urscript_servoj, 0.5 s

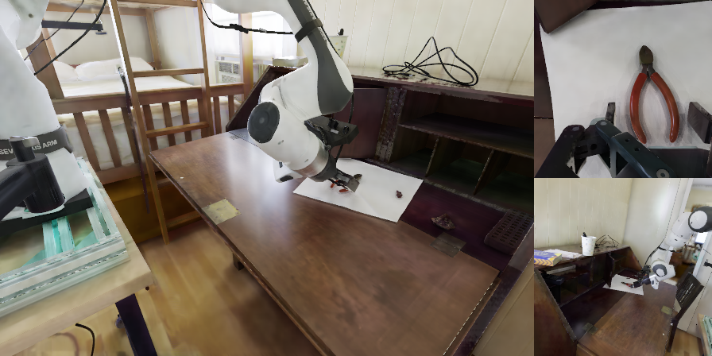R joints -24 44 -12 -112 126 141 35, 584 -343 17, 78 0 -62, -1 -100 -1, 75. Camera 41 -679 354, 57 67 -47, 76 -65 0
servoj([-0.4148, 0.7603, -0.2126, -1.9509, 2.1970, 2.4566, 0.6064])
rq_move(37)

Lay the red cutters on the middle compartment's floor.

servoj([-0.4205, 0.8390, -0.2079, -1.8856, 2.2289, 2.4418, 0.5800])
rq_move(39)
